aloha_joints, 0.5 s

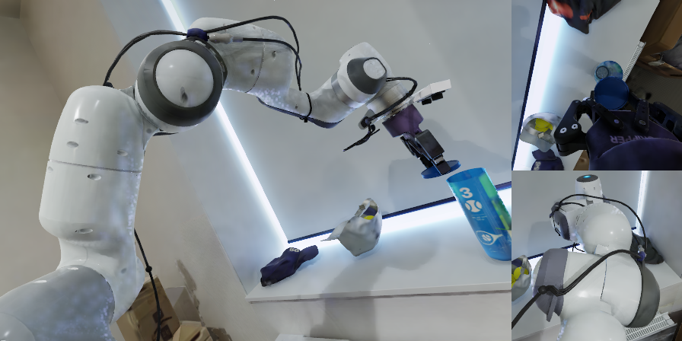R joints -37 36 29 -83 -24 118 -130, 702 -209 239, 7 -11 -99, -82 -58 1, 77. Camera 35 -463 410, 60 80 3, 72 -52 -45
[-0.654, 0.622, 0.513, -1.441, -0.415, 2.063, -2.266, 0.87]

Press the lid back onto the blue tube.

[-0.637, 0.709, 0.496, -1.319, -0.436, 2.031, -2.295, 0.42]
